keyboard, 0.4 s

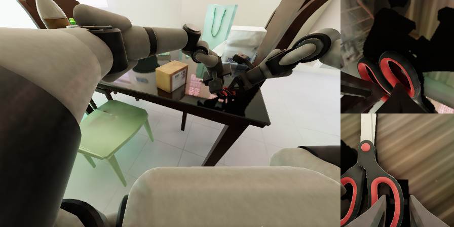R 284 274 432, -35 81 47, 81 1 58, 23. L 228 266 411, 52 85 -1, -81 50 30, 0. Base. Camera 292, 0 72 70, 100 0 0

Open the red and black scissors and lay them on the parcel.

R> d1 f3 x23 L> d1 f6 s2
